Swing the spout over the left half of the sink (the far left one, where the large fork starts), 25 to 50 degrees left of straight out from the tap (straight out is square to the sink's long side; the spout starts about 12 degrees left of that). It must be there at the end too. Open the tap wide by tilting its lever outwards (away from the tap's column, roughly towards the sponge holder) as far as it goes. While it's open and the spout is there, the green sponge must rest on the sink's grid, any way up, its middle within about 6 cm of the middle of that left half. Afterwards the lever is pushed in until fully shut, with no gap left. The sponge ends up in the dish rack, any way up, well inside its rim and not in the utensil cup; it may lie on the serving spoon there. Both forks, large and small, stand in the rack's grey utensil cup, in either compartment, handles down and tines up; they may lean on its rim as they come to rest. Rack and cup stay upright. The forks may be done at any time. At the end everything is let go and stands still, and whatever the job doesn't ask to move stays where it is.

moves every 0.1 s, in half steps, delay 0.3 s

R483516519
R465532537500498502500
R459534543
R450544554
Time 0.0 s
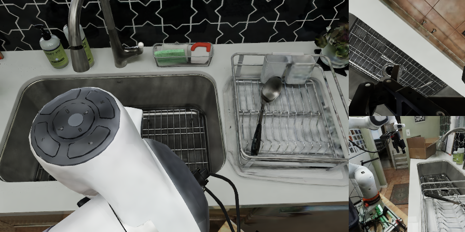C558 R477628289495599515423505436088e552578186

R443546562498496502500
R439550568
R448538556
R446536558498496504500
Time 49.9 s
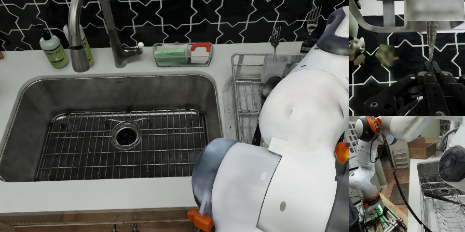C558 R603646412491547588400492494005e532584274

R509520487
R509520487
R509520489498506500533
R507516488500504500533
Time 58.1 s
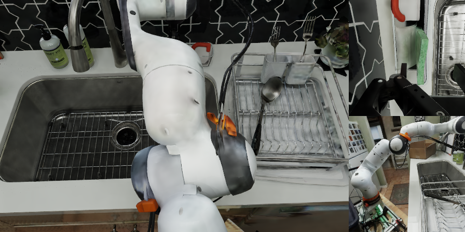C558 R500655424501598520496520402068e507610293

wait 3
R508526503500502502480
R516548507500502502480
R515550509500502502483
R513550515502502502480
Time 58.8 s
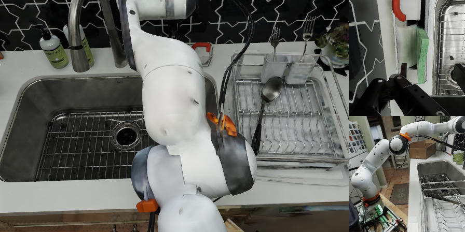C558 R500656424501598519496519402061e507610293

R509546519504502502488
R506542521506502502489
R506536521506500502500
R503528518506500502500
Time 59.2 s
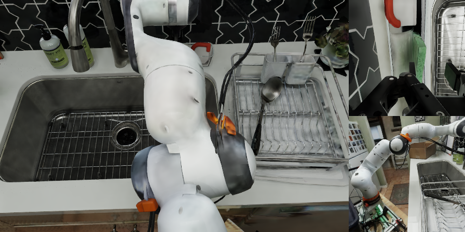C558 R502663424502599517494517402038e507611293

R501522516506500502500
R499520516506500502500
R499520516506500502500
R499522516506500502500
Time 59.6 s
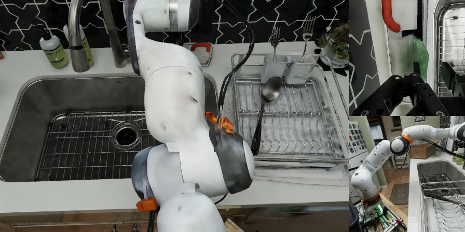C558 R503667425502599517494517402036e507612294

R499522518506500502500
R497516516506500502500
R497510516506498504500
R497506514506500504500
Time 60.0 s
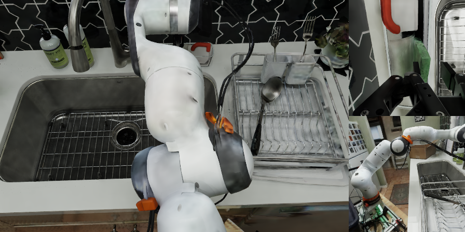C558 R503670425502599517493517402036e507612294

R497504514506500504500
R499502514506500504500
R499502514506500504500
R497504512504500504464
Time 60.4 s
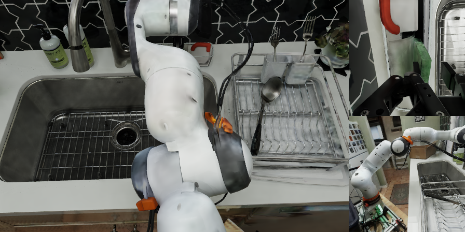C558 R503671425502599517494517402036e507613294

R497504508502498504464
R498502504502498502466
R498500502502498500476
R498500500500498500485
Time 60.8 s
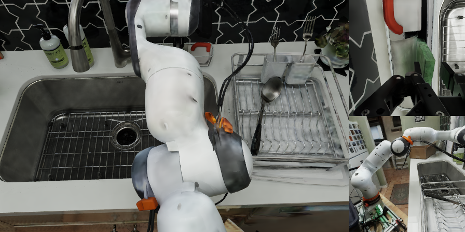C558 R503671427501598519493519402025e507613294

R498500498500498500493
hold
hold
hold
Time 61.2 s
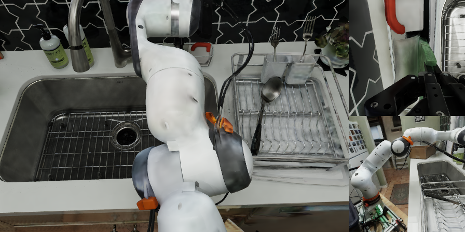C558 R503671428501598520493520402005e507613295

hold
hold
hold
R500498498
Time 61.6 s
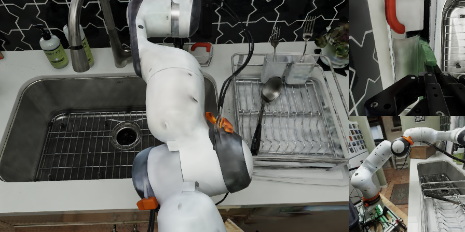C558 R503672428500598520493520402005e507613294

R500496496
R500496496
R502496496
R502498498
R502498498
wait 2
R500472494
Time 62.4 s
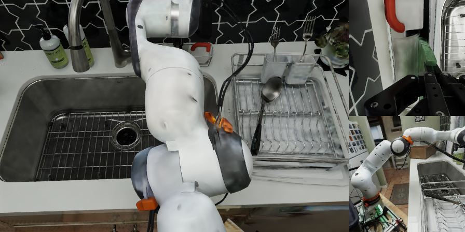C558 R503671427500598520493520402005e507612294

R497446490
R493418481
R490398475
R492400473
R494412477
R499446486
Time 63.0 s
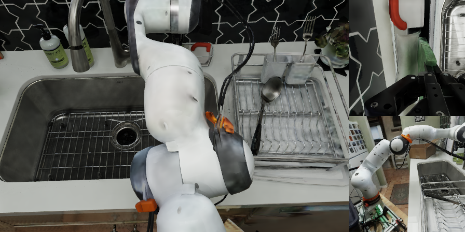C558 R502663426500598521494521402005e507610293

R502476494496502496496
R506498498496504496496
R508504503496504496496
R508506505498504496496
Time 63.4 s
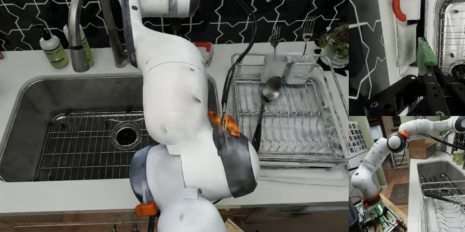C558 R500651423498598521495521402005e508606291

R508504505498504496496
R505500508
R499488510
R493476512504500496496
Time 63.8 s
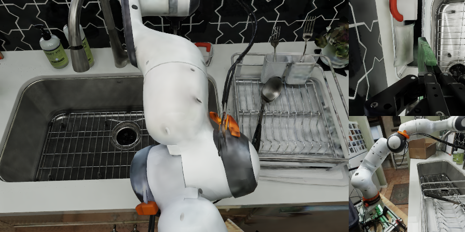C558 R501653422499598518494518402005e508607292

R489470509506500498496
R489472507
R494482504
R498494500
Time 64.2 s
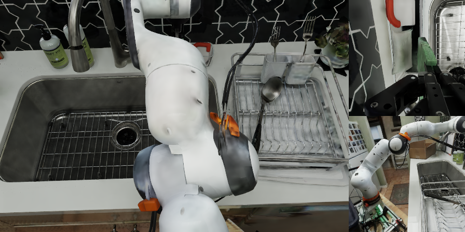C558 R502653423501598518493518402005e508610293

hold
R500504498
hold
hold
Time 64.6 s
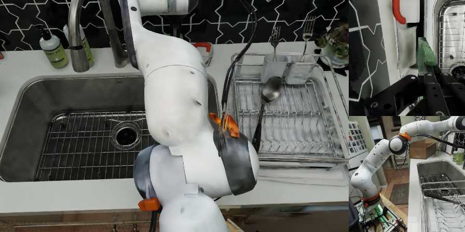C558 R501651424501598520493520402005e509610293

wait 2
R502496476
R502496468
R502488440
R501484436
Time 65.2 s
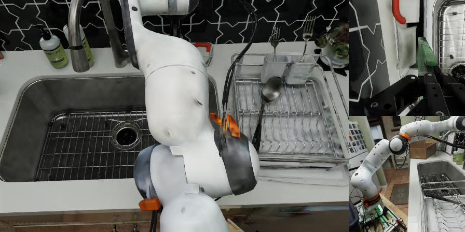C558 R501652423501598519493519402005e508608292

R502484414
R504488398
R505494384
R505498400
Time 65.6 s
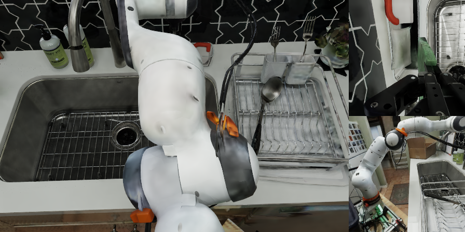C558 R500651418502598519492519402005e505599286

R495514401500496504496
R487530405
R481544404
R486538425
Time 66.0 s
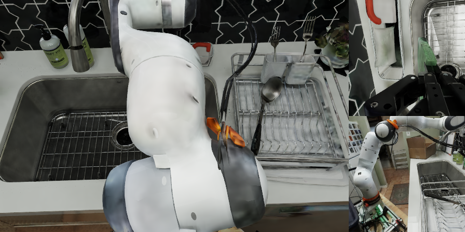C558 R499650406502598518493518402005e503586274

R481542428
R479546432
R475552430504502502496
R482540443
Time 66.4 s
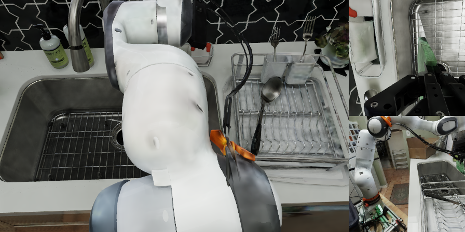C558 R495656396502599517495517402005e503579266

R478542446
R474544448
R468552445504502504496
R475542454
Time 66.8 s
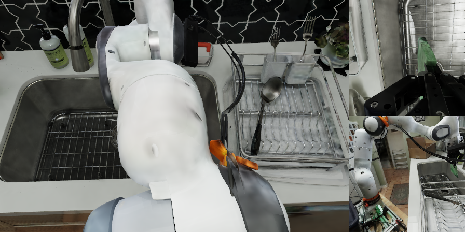C558 R490665388502599516495516401005e503576261

R473544456
R469546458
R461552455
R471540462
